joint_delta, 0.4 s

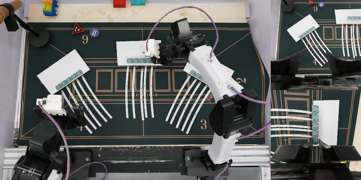R joints 17 129 104 -48 -39 -67, 440 -79 64, 2 67 -74, 100 -1 2, 23. L joints -19 35 30 -33 -15 -12, 222 266 151, 79 -1 -62, -1 -100 1, 93. Camera 209 17 813, 12 -1 -99, -1 -100 1

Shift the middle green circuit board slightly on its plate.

R509531506532511521493
